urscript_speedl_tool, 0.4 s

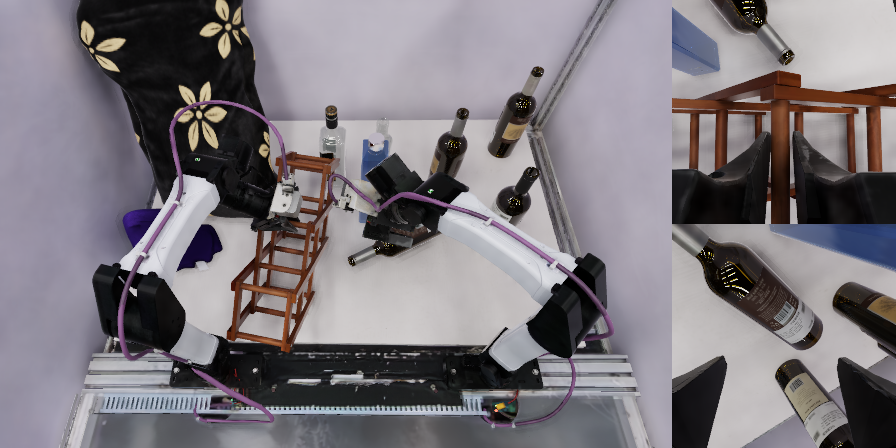R 122 759 452, -14 86 49, 25 -45 86, 84. L -107 744 423, 81 59 -7, -21 16 -96, 12. Camera 968, -2 87 49, 100 3 0

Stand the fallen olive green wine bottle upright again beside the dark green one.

speedl(in_tool([-0.039, -0.019, 0.050, 0.22, -0.15, -0.58]), a=5) # right
rq_move(0) # right
speedl(in_tool([0.000, 0.000, 0.000, 0.00, 0.00, 0.00]), a=5) # left
rq_move(255) # left
